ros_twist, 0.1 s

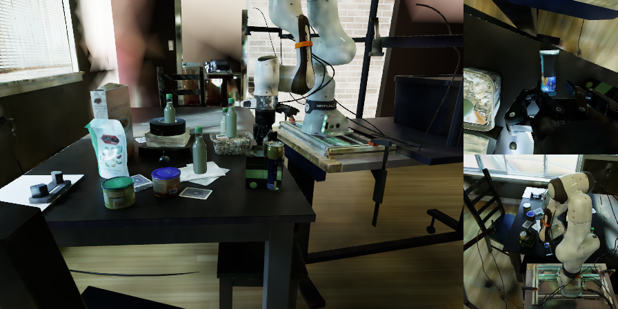R 295 144 53, 0 1 -100, -17 99 0, 65. Camera 649 1162 402, -21 -93 -32, -98 22 0

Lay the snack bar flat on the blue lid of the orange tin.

twist: {linear: {x: -0.005, y: -0.001, z: -0.047}, angular: {x: 0.00, y: 0.00, z: 0.00}}
gripper: {position: 0.066}
